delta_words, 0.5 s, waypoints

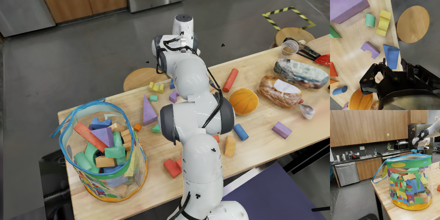R 75 949 805, 0 100 -1, -6 1 100, 57. Camera 1031, 0 85 52, 100 0 0

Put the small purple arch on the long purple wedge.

R left 4 up 34 near 71 tipnear 4 ccw 35 tipleft 6
